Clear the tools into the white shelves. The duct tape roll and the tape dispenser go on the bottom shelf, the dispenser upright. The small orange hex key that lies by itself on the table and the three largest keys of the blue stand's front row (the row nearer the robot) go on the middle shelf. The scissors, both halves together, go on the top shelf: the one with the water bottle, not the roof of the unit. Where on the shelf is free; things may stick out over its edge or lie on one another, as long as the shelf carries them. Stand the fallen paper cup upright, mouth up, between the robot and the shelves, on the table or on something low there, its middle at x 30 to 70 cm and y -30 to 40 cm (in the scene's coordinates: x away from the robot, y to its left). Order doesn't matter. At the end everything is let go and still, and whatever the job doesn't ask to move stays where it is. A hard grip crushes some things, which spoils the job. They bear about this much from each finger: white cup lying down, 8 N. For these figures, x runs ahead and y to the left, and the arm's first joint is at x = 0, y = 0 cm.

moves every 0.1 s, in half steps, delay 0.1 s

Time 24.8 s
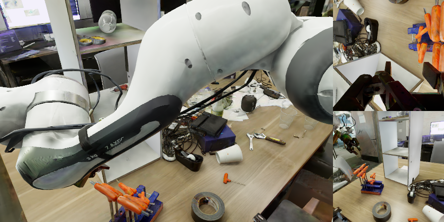C532 R463616369542576549455565439047e549527323

R526544466509500489500
R527546464509500489500
R527548462509500489500
R527556456509500487500
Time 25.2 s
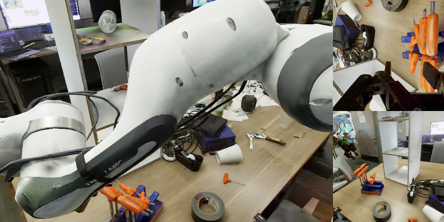C532 R465625362545574549457567439047e546529322

R524542466509500489500
R522540467509498491500
R522534473509498491500
R522530475509498491500
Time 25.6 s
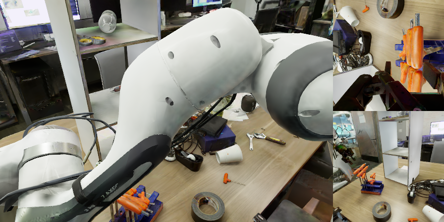C532 R467633355549572550460569439047e542532321

R521526479509500493500
R517516487508500495500
R517512491508500495500
R517508493508498495500
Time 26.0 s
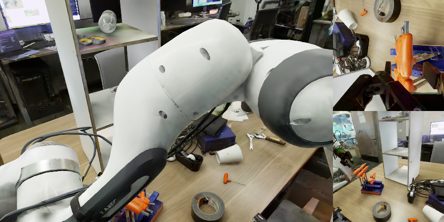C532 R468638351550570550462570440047e540533321

R517506493508498495500
R517506493508498495500
R517506493508498495500
R517506493508500495500
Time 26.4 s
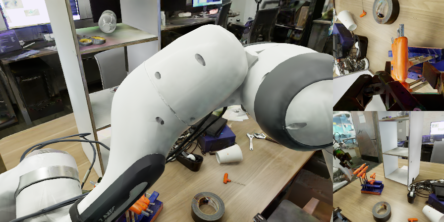C532 R469641349551570550463571440047e539534320

R516506495508500495500
R514502499508500495500
R512498501506498496500
R512494505506498496500
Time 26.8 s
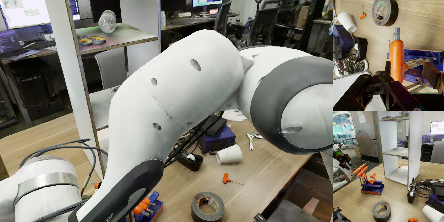C532 R469643348552569550464571440047e538535320

R510490505506498498500
R510490507506498498500
R510490507506498498500
R510490507506498498500
R510492505506498498500
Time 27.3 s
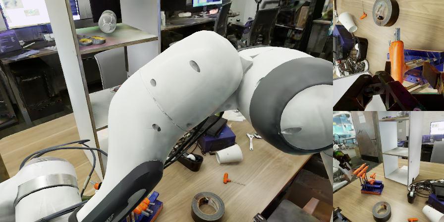C532 R470643348553568551464572441047e538536320

R508494503
R506494500
R504494500
R504494502
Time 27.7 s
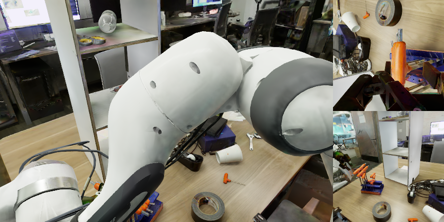C532 R470642348553566553465574442047e538535320

R502494502
R502496502
hold
hold
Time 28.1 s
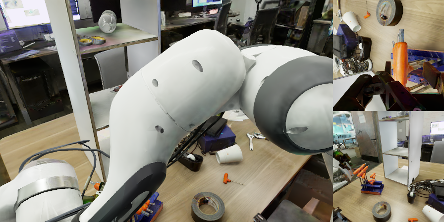C532 R471641348553566553465574442047e538535319

hold
R500504502
hold
hold
R498502500
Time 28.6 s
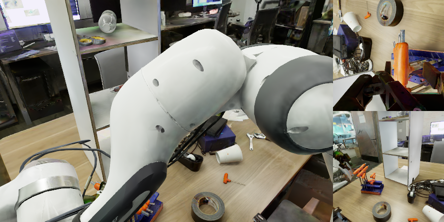C532 R471641348553566553465574442047e538535319

R496502498
R496502498
R496502498
R496502498
R506514506
R515524515498496500500
R522536526
R530542532500494500500
R533542538500494500500
R535542539500494502500
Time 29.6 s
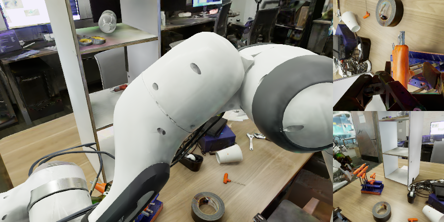C532 R474646351553566553466574442047e539535320

R532536534
R528528530
R522518524
R517512517
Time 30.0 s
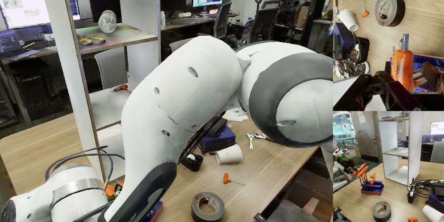C532 R478652356552566554468574441047e539535322

R509504511
R506500506
R502498504
R500498504
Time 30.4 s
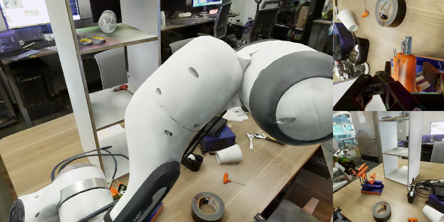C532 R480654357552566554468574440047e540534323

R500498504502498504460
R500498504502498504460
R502498504502500502460
R502498502502500502464
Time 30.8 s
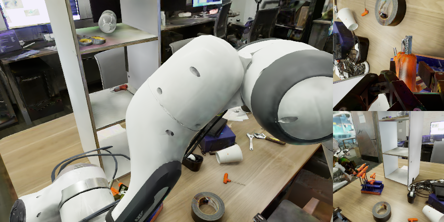C532 R480654358551567554468573440031e540534323

R500498502500500500473
R500498500500500500475
R500498500500500500475
R500498500500500500475
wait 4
R500488498500500498490
R500478498498500494490
R500462498499500492490
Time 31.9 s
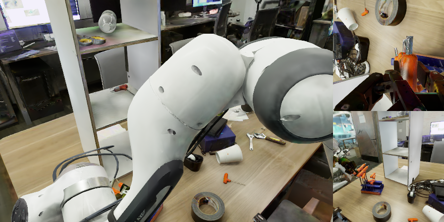C532 R480653358551567554467573441025e541533323

R502448498497500490490
R502430498495500490490
R504418496495500488490
R506410494493502489490
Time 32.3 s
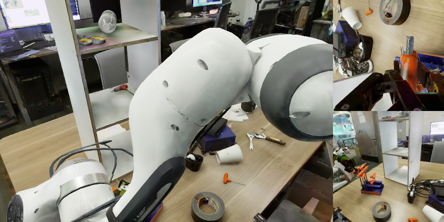C532 R479647358551566556469574441025e543531321

R509406493493502489490
R509412493493502491490
R509418491493502491490
R509432491493504491490
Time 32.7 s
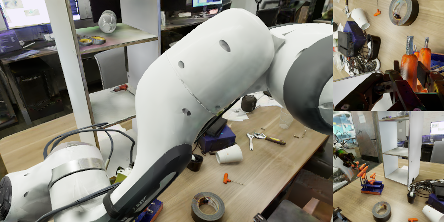C532 R479635359551565556469575441025e547527320

R509440491493504491490
R507460490493502491490
R505478488490502493490
R503488486490502493490
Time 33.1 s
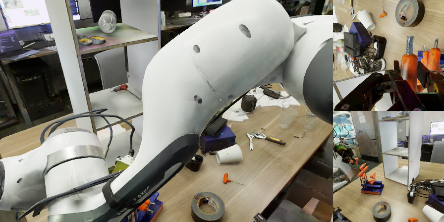C532 R480628359552565556469575442025e550525318

R503494486490502493490
R503494488490502493490
R503494488492502493490
R501494490492502493490
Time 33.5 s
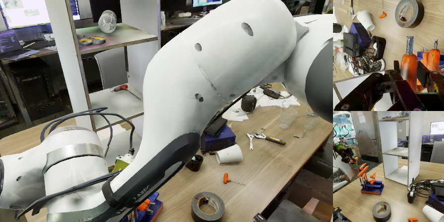C532 R481628359552565555470575441025e550525318

R498496494496502496490
R496498496
R496502498
R496506498
